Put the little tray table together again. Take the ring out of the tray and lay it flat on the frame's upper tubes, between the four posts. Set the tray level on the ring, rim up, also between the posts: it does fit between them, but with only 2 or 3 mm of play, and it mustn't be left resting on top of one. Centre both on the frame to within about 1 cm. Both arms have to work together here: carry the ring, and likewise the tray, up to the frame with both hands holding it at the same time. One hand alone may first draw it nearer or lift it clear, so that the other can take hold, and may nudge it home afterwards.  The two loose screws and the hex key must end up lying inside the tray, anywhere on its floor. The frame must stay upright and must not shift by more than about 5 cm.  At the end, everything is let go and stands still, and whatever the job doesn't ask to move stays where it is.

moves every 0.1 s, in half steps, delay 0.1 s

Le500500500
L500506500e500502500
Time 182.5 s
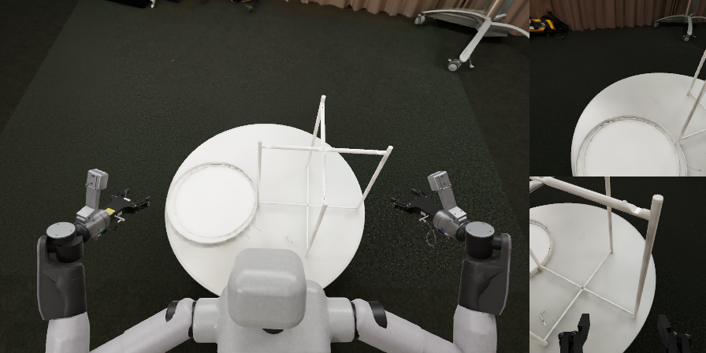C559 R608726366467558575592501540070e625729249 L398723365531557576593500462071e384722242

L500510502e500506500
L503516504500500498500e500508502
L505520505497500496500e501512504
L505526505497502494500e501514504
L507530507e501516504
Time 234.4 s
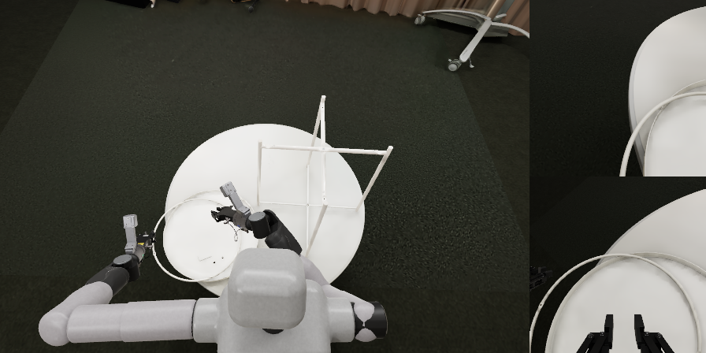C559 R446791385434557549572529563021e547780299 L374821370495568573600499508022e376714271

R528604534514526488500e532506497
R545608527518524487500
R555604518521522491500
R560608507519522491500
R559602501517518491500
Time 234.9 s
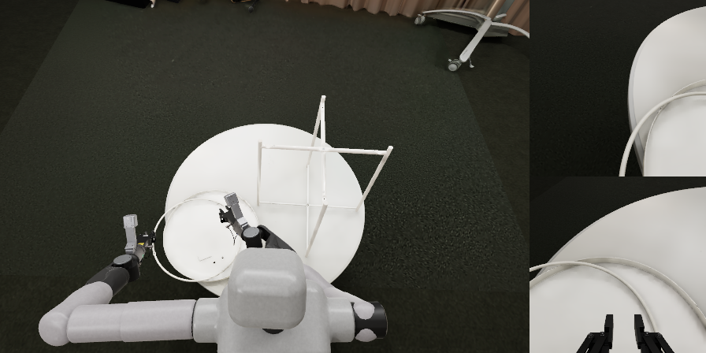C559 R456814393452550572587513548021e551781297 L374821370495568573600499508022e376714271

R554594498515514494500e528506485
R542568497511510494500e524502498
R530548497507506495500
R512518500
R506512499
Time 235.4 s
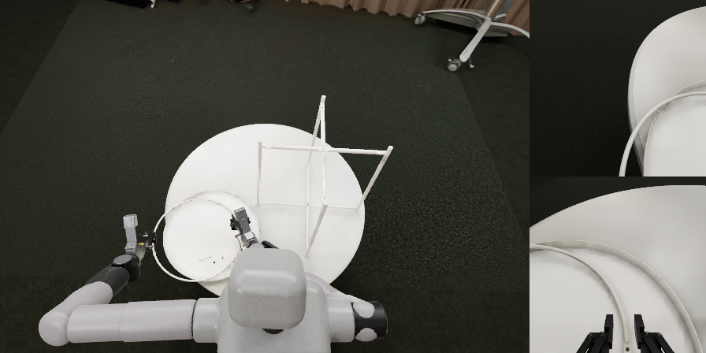C559 R465828394460544581591506542021e555783294 L374821370495568573600499508022e376714271

R502506498
R500504498
R500504498
R500504498
hold
hold
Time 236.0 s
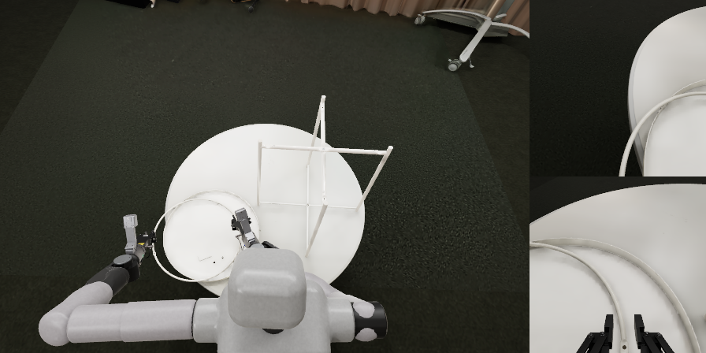C559 R465828394460544581591505542021e555783294 L374821370495568573600499508022e376714272

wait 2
R497508505500496500500 L499508494500496500500
R492516511500492500500 L500516488500492500500
R492538515500492498500 L501542484500492500500
R495556517500492500500 L502562486500494500500
R497558509 L500562488
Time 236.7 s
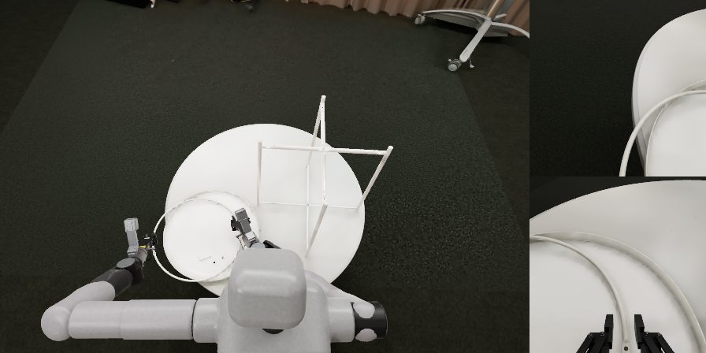C559 R463836395455544578588506547021e554782296 L374828368491567574599498514022e377716276

R503546506 L501550492
R498524502e495492519 L499528496
R498512502e501492520 L500516498
R501502506 L496506501
R503502506 Le499508494
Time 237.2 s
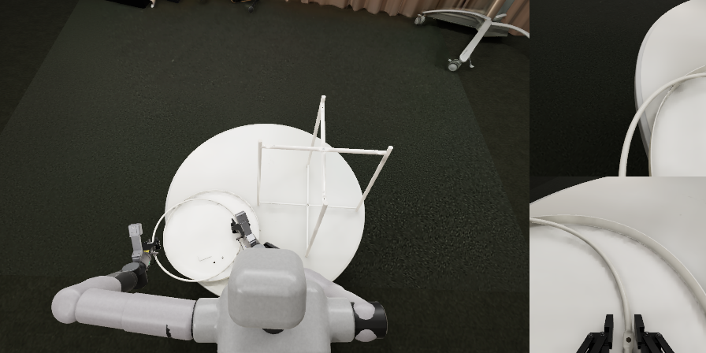C559 R463842396455544578588506548021e552781299 L374835367491568573599499514022e377719283

R503500504 Le499506492
hold
L496500499
L496498503
L498498502
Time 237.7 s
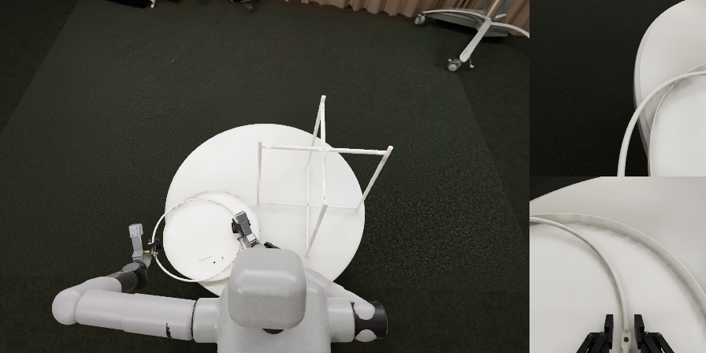C559 R463842396455544578588506547021e552780300 L374836367491568573599499513022e377719283

hold
hold
hold
hold
R500502500500500500479 L500500500500498500477
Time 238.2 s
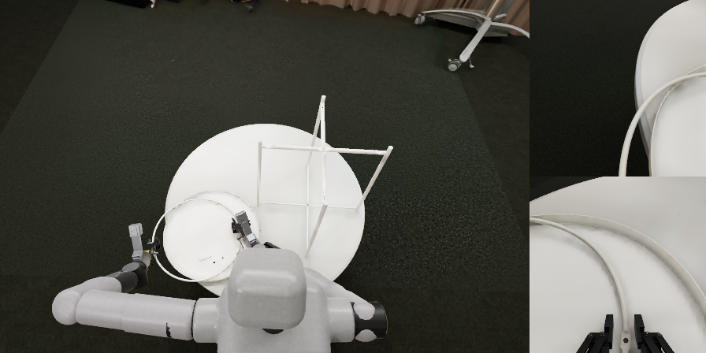C559 R463842396455544578588506547021e552780300 L374835367491568573599499514022e377719283

R500506500500500500479 L500500500500498500477
R500506500500500500489 L502500500500500500487
R502504500500500498494 L500500500500500500493
R502504498500500498494 L500500500500500500493
R502504498500500498494 L500500500500500500493
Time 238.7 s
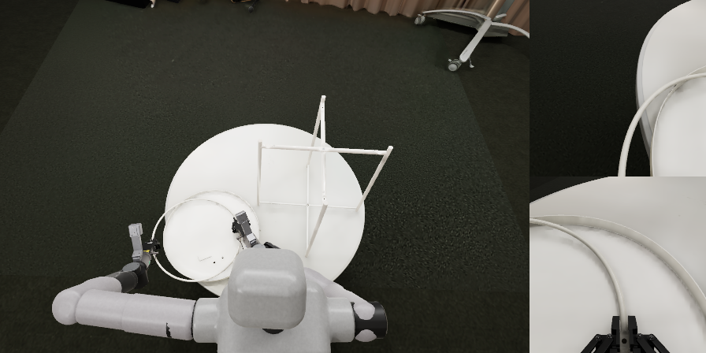C559 R463842396455544578588506547007e552780300 L374835367490568573599499514008e377719282

R502504500
R502504500
R502504498
R502504500
R502496500 L500492500
R502488500 L500484500
R502464502 L501464504
R503444506 L500446510
R504410512502504502493 L499418520504502499493
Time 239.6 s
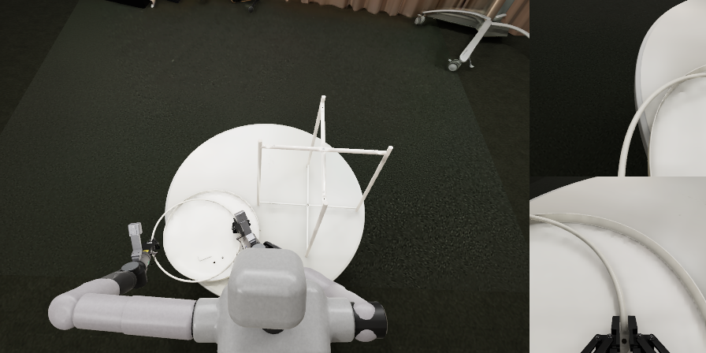C559 R464838395456546577588504548007e554781300 L374830367491569572599499514008e377717277

R506388513502506502493 L500398526504504497493
R511366519502508502493 L500382540505506495493
R514360522502510502493 L502376550505506495493
R517352528504510499493 L504374562505508495493
R517352530506512499493e494488527 L502376566505510495493
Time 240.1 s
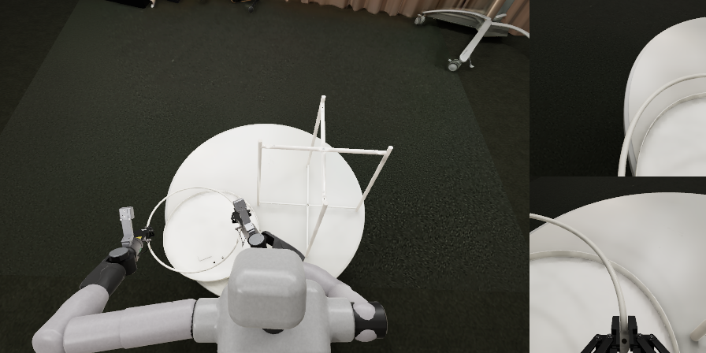C559 R467811398462549579591502542007e558780301 L376805375498570572600495507008e377712263

R515350528506512499493 L502374564506510497493
R512350524506512499493 L501372561506510497493
R509350517507510503493 L499364547508508501493
R506354509509508507493 L497358535509506503493
R500362500512504510493 L494356515511502504493
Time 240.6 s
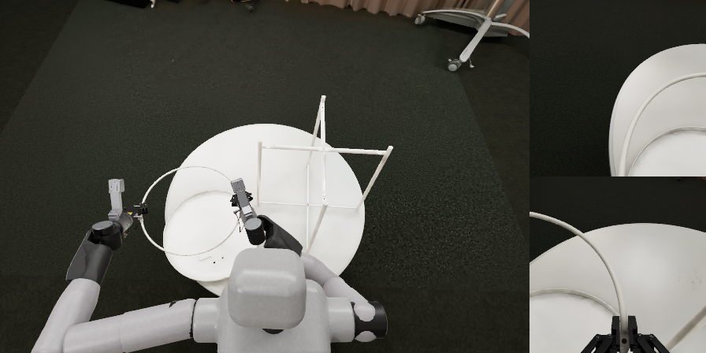C559 R470778401471547583594498534007e553777307 L378775386506568573600493498008e378712258

R497370494512504512493e484482529 L492356503513500508493
R494380487512500514493e493482532 L489360483516498510493
R494382485516498512493 L490360473516498512493
R490392477516496514493 L490366461516496514493
R490398477515496516493 L491366457516494514493
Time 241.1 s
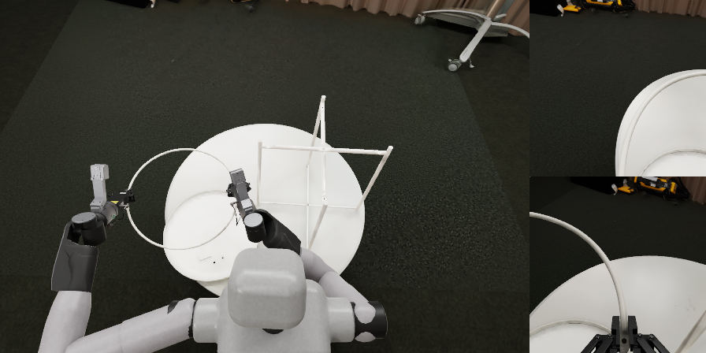C559 R468752397466536587594503535007e549774312 L376743381500561579600502499008e380713249

R503398477515496516493e510484525 L503368455516494514493
R515394481517496516493e517482532 L516366459518494513493
R541388490520498511493 L540374469518496509493
R558390493518500509493 L555380479517498507493
R577400502515502506494 L570398495517500505493
